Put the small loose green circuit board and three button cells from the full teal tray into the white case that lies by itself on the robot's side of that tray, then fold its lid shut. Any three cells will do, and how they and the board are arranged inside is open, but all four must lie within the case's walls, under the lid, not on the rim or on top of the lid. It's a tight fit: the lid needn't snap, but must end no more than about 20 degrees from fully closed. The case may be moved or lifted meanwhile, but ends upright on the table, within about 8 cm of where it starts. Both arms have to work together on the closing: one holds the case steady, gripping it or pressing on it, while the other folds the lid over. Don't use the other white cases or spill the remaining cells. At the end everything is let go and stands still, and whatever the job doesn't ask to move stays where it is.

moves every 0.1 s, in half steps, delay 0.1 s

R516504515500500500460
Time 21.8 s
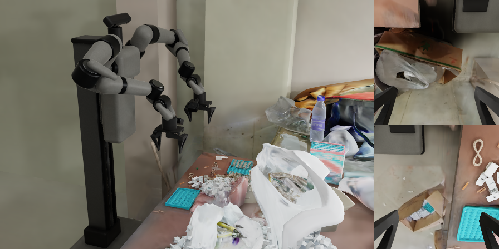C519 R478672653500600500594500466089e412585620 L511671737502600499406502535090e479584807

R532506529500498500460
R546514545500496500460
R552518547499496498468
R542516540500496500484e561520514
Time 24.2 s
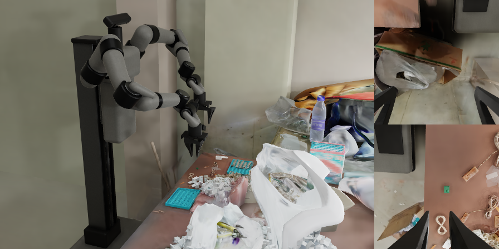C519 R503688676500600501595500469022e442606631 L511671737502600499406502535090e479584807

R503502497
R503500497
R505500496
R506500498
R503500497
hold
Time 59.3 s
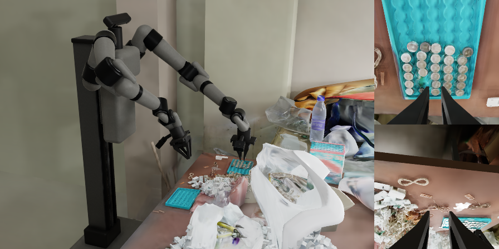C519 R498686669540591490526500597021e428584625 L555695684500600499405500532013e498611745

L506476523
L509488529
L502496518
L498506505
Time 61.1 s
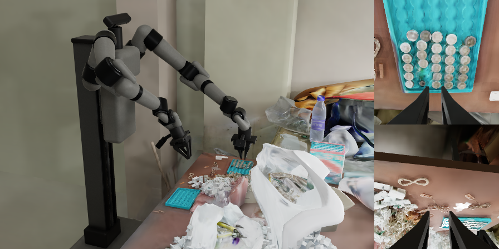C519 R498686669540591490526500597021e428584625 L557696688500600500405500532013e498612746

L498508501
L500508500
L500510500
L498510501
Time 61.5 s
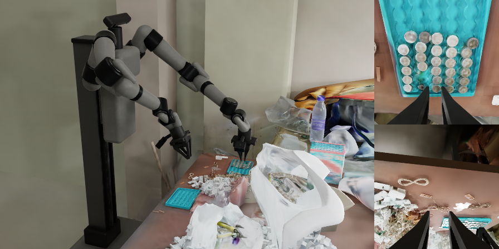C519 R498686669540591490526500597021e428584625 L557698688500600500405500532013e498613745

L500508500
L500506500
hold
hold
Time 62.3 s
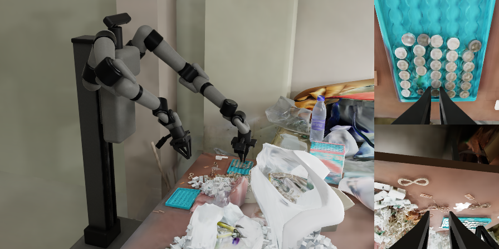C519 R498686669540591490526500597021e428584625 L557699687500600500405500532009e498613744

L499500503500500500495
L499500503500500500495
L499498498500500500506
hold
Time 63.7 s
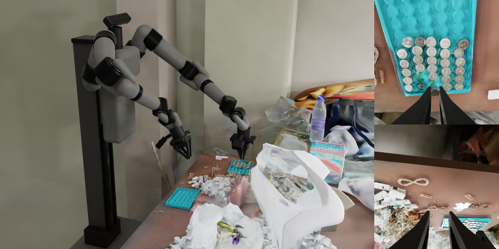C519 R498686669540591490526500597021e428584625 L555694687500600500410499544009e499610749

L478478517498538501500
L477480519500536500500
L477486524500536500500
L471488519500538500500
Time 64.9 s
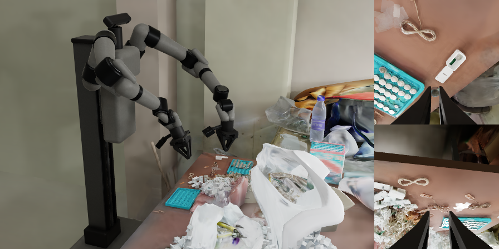C519 R498686669540591490526500597021e428584625 L537689697499600501469499595009e499601770

L471500513497538499500
L473502514499536498500
L482502509500522500500
L490504502498518501500
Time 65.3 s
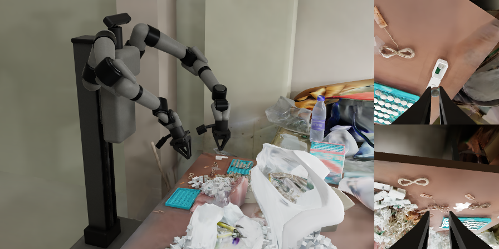C519 R498686669540591490526500597021e428584625 L532690700499600501491498600009e499600772

L492508501497520499500
L496512501497512499500
L500514500
L504514499
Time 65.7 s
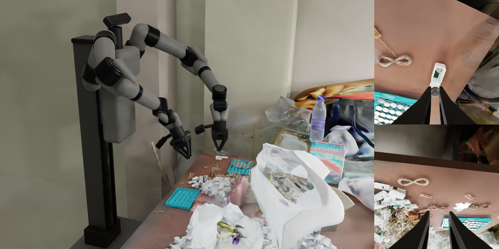C519 R498686669540591490526500597021e428584625 L532691700500600501499499600009e499600773

L501512497
L497510492
L497510491
L497508492
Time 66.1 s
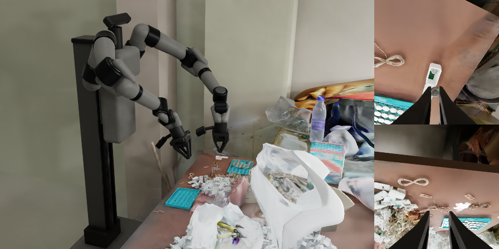C519 R498686669540591490526500597021e428584625 L532694701500600501499499600009e499601772

L498506494
L498506494
L497504492
L498502494
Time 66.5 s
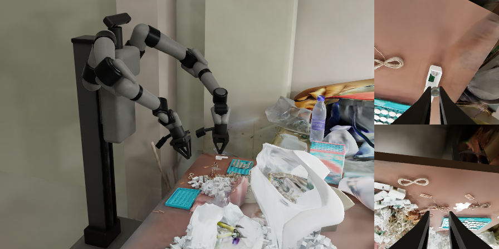C519 R498686669540591490526500597021e428584625 L532695701500600502499498600009e499602772

L498500494
L498500494
L498500494
L498500494
L498500494
hold
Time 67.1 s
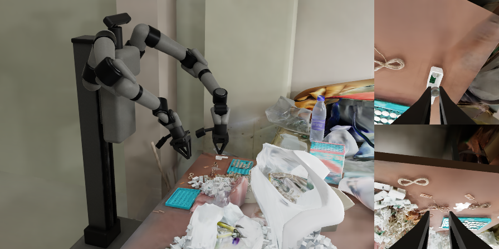C519 R498686669540591490526500597021e428584625 L532695701500600501500499600009e499602771

hold
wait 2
L502504499
L502508499
L500508500
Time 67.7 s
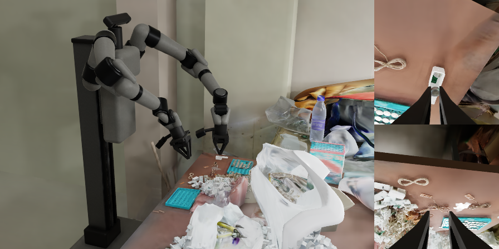C519 R498686669540591490526500597021e428584625 L533696700500600501500499600009e499602771

L499508498
L502508499
L500508500
L500508500
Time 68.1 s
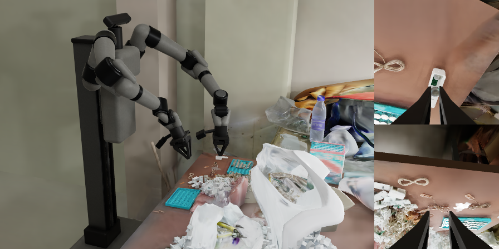C519 R498686669540591490526500597021e428584625 L533697701500600501500499600009e499603771

L499504498
hold
hold
hold
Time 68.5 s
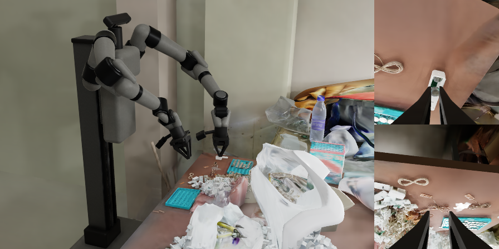C519 R498686669540591490526500597021e428584625 L533698700500600501500499600009e499604770

L499500498500500500514
L499500498500500500513
L500500500500500500508
hold
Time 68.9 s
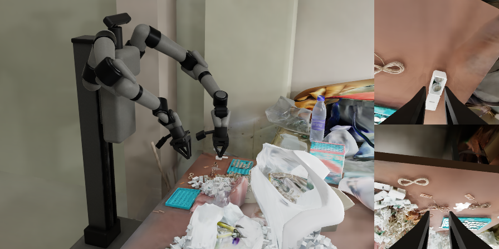C519 R498686669540591490526500597021e428584625 L532698700500600501500499600021e499604770

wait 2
L501492502
L501482502
L503476497500492500493
L506472493502482499493
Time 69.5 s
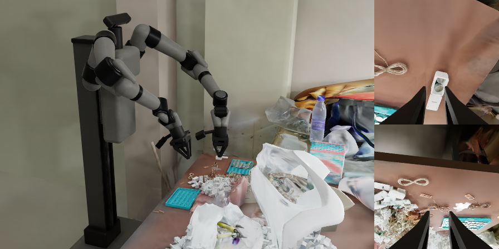C519 R498686669540591490526500597021e428584625 L532696699499600500499500600017e499603770

L520474490502470499500
L526474484500464500500
L530478478500462500500
L528486477501464502500
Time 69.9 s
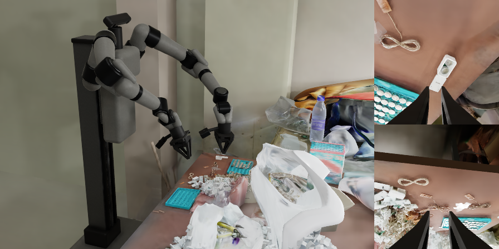C519 R498686669540591490526500597021e428584625 L538692697500600501474500597013e499603769

L527490469501464502500
L528492472501464502500
L524498472501464502500
L524500472501462502500
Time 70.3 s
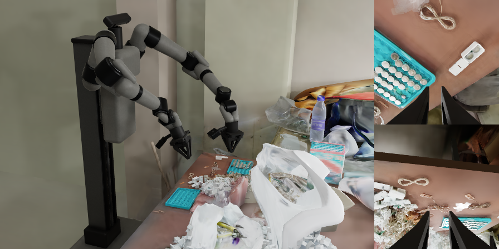C519 R498686669540591490526500597021e428584625 L544689692501600500453500588013e500604764

L523500470501462502500
L523500470500464504500
L523502470500464504500
L525504469501464502500
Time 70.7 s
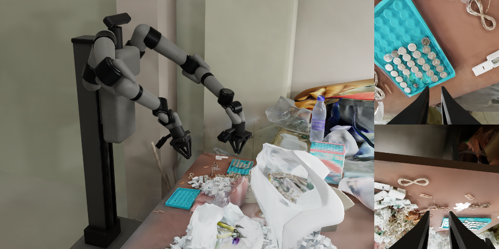C519 R498686669540591490526500597021e428584625 L552689687501600500428500569013e500607755

L522508468501464502500
L519508470501468502500
L509506478501480502500
L502510482501484502500
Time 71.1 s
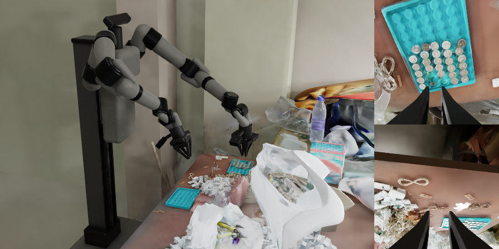C519 R498686669540591490526500597021e428584625 L557690682501600501414500552013e499609744

L506512487501482502500
L504510492501488502500
L497510492
L498512494
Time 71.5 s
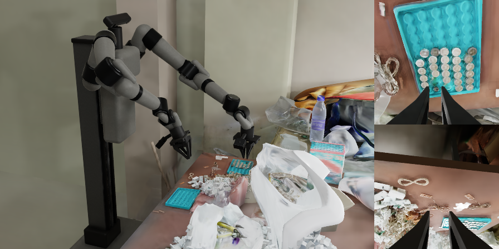C519 R498686669540591490526500597021e428584625 L558692680499600501411499545013e497609739

L500514500
L498512501
L497510497
L499510496
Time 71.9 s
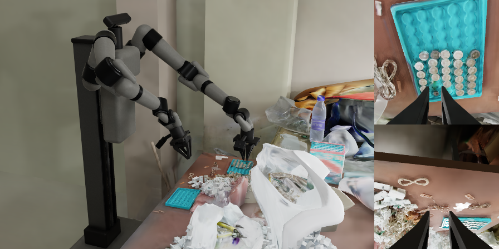C519 R498686669540591490526500597021e428584625 L558694681500600501410499544013e497610738

L499510498
L499508498
L499504496
L499500496
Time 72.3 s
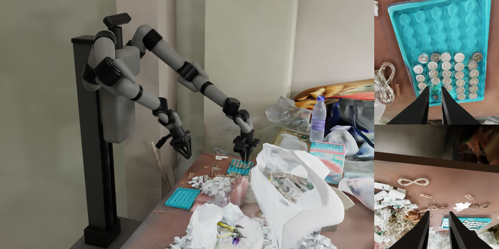C519 R498686669540591490526500597021e428584625 L558696681499600501410499544013e497611737

hold
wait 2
L499490498
L499482498
L493476505498508501500
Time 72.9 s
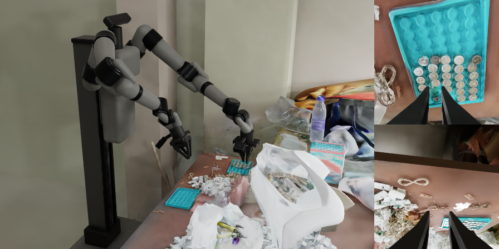C519 R498686669540591490526500597021e428584625 L557695678499600500411499546013e497610739

L494474524500514500500
L497486537502514499500
L497498539503512501500
L495502525503510501500
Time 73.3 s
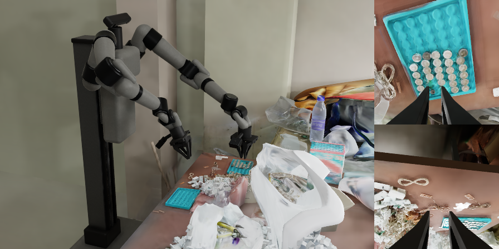C519 R498686669540591490526500597021e428584625 L556692682500600499415500553013e499610745

L496500512
L497498503
L498504501
L499508503
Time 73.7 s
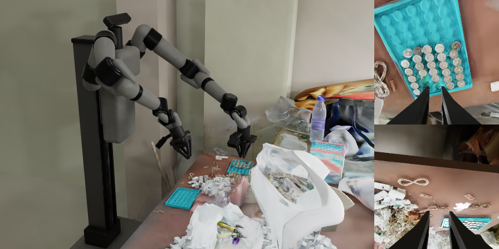C519 R498686669540591490526500597021e428584625 L555692684500600500417500556013e499610748

L499512503
L502510506
L501512504
L499512498
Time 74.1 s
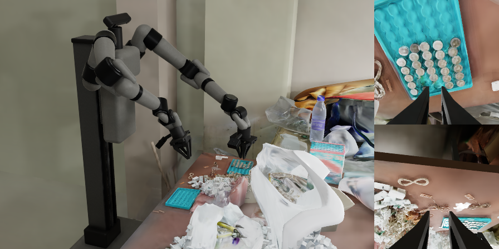C519 R498686669540591490526500597021e428584625 L556694685500600501417499556013e499610747

L499510498
L500508500
L501504502
hold
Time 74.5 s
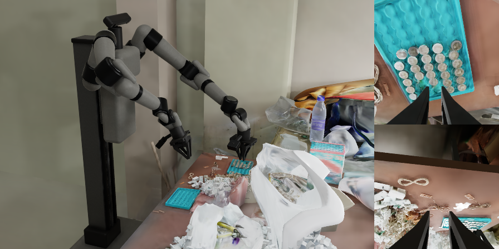C519 R498686669540591490526500597021e428584625 L555696685500600501417499556013e499611747

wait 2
L501498497
L502498495
L500500496
L499502498
L501508502
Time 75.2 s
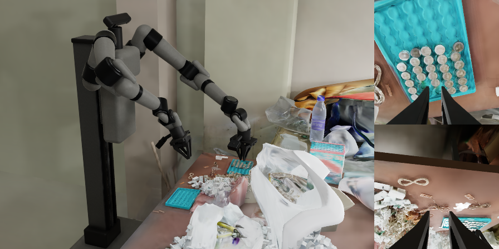C519 R498686669540591490526500597021e428584625 L556695684500600501417499556013e498611746

L501512502
L500512500
L499510498
L499508498
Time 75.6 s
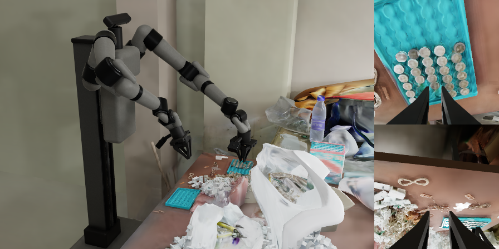C519 R498686669540591490526500597021e428584625 L556697684500600501417499556013e498612745

L500508500
L501508502
L500506500
hold
